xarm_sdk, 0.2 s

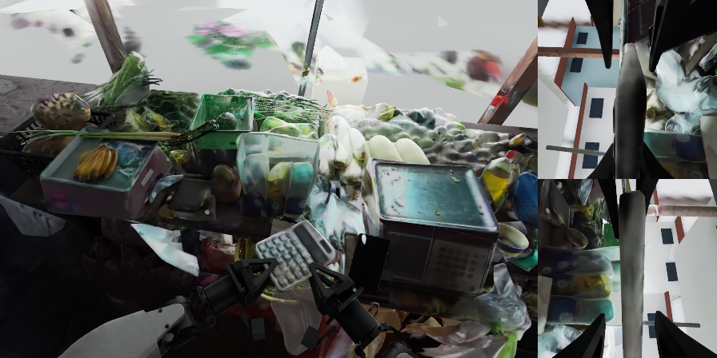R 402 17 145, 69 73 4, -2 -4 100, 38. L 398 104 147, 66 -75 0, 0 0 -100, 16. Base. Head 10 47. Camera 145 70 685, 68 11 -73, 17 -98 1
right.set_servo_cartesian([401.8, 16.7, 145.1, 87.6, -0.8, 136.7])
right.set_gripper_position(356)
left.set_servo_cartesian([398.0, 103.8, 147.1, -90.2, 0.0, -138.3])
left.set_gripper_position(150)
base.move(0.0, 0.0, 0.0)
head.move(10.0, 46.8)

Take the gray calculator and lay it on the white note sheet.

right.set_servo_cartesian([409.8, 26.3, 147.0, 87.3, -1.1, 136.8])
right.set_gripper_position(332)
left.set_servo_cartesian([398.0, 103.8, 147.0, -90.3, 0.1, -138.3])
left.set_gripper_position(9)
